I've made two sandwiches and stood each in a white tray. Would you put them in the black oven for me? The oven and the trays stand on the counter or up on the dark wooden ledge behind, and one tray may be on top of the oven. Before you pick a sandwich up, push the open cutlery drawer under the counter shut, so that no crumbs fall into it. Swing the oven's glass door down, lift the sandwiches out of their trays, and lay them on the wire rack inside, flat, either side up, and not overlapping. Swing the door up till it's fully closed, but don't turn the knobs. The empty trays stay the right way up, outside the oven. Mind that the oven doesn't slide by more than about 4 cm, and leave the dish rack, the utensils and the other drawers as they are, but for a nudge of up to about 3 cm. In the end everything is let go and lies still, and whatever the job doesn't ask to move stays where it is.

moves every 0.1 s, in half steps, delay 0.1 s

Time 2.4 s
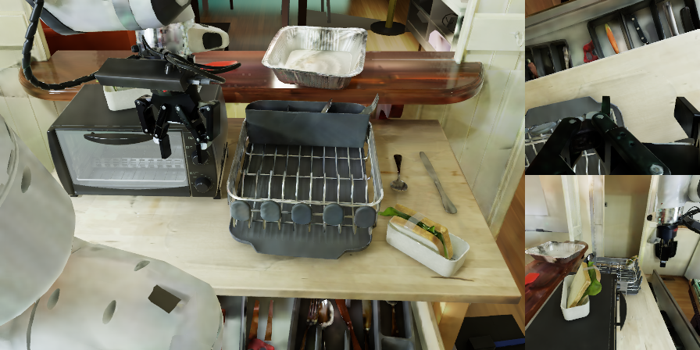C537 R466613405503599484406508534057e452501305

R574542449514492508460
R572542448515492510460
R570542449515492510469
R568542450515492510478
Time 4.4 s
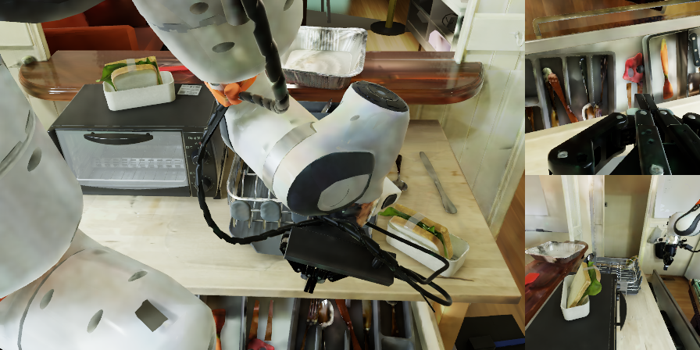C537 R516649369481598505404480518000e468502310

R592556459509492507500
R592556459508492505500
R593558457508492505500
R592558455506492506500
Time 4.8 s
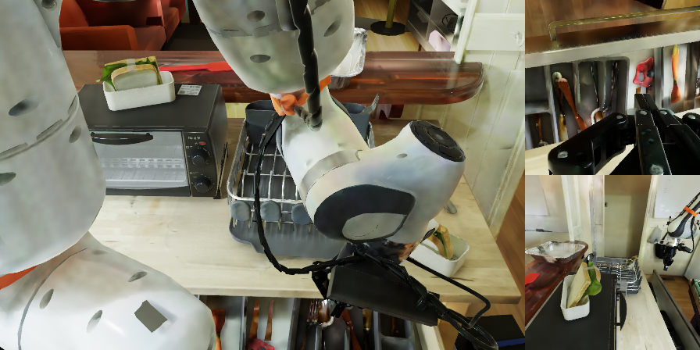C537 R526656363476597509404475514000e476503319

R590558456506492506500
R587558455505492509500
R586558456508492509500
R585556459508492509500
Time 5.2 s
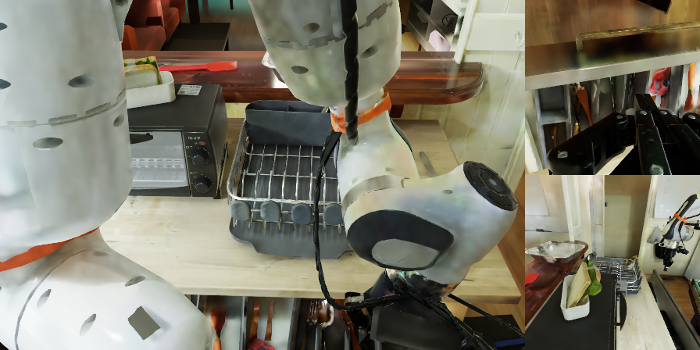C537 R537664355474596511404473511000e485508330

R582564463509492511500
R578570470509492511500
R563562481508492509500
R555574491507494508500
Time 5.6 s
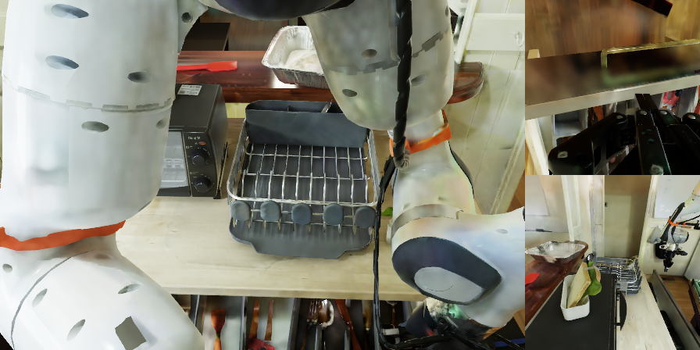C537 R547672348470594513405469507000e496515338

R548582499508494505500
R541592506507496503500
R534600510507496503500
R532600518508500502500
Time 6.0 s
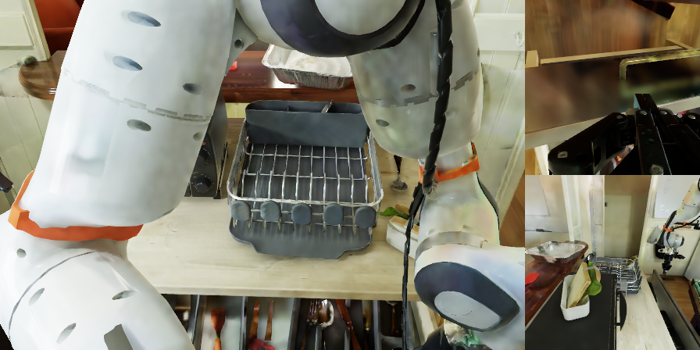C537 R552682346467593513406466505000e506524343

R531598526509500499500
R531576549520506498500
R531554572530510496500
R530532589539514495500
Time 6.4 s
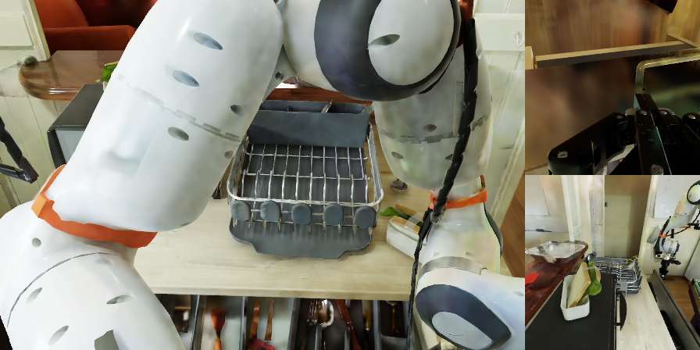C537 R553695350465592518407464504000e514534346

R530518605546516496500
R530508624549518496500
R530504636552518497500
R527502640552518497500
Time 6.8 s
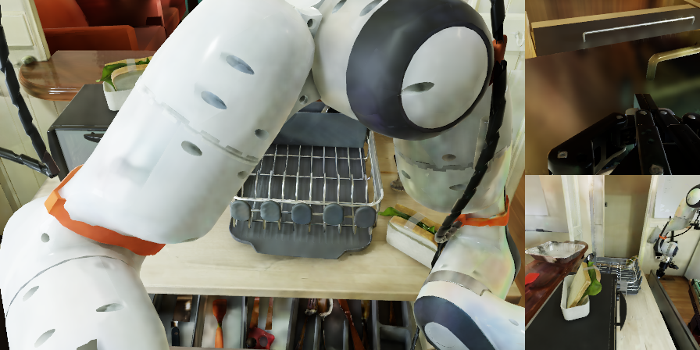C537 R554699360468587536407464505000e520538341

R527502640555518498500
R527502635555518498500
R528504625552516497500
R527504596540512497500
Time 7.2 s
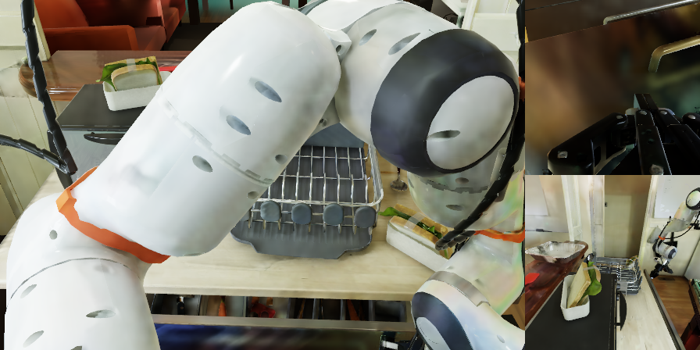C537 R554700377472577558408462505000e524542338

R526504582535510496500
R526502571530510496500
R524500565528510497500
R521498559528510497500
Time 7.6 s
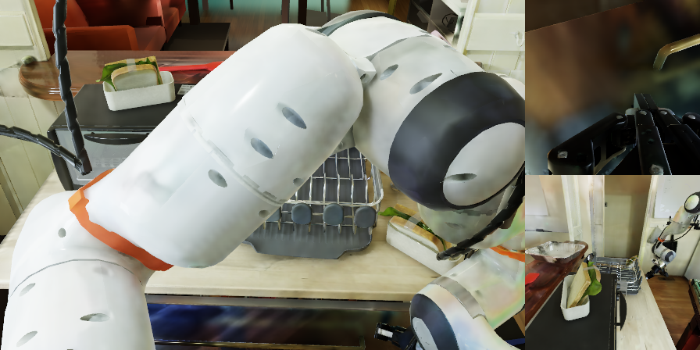C537 R555701388475568569408462504000e528547336

R522496549523508496500
R522496545519506496500
R520494542516504495500
R520492542514504496500
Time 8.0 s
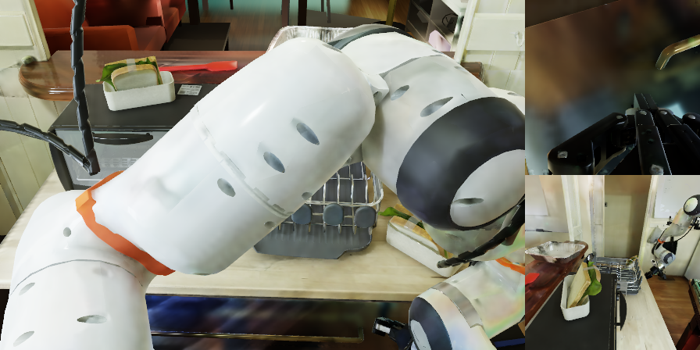C537 R556702392477562575408461504000e530550335

R518492543514504496500
R518492543514504496500
R518492543514504496500
R520492537511504496500
